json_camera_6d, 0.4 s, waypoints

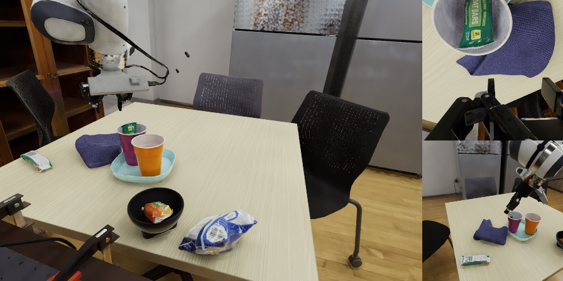R -308 -97 729, -30 60 74, -85 19 -49, 58. Camera 421, 5 -90 -43
{"arm": {"position": [-0.308, -0.097, 0.729], "rotation": [0.441, 0.774, -0.455, -0.847, 0.192, -0.495], "gripper": 0.058}}

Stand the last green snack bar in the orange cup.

{"arm": {"position": [-0.467, -0.064, 0.732], "rotation": [0.687, 0.355, -0.634, -0.724, 0.258, -0.640], "gripper": 0.068}}
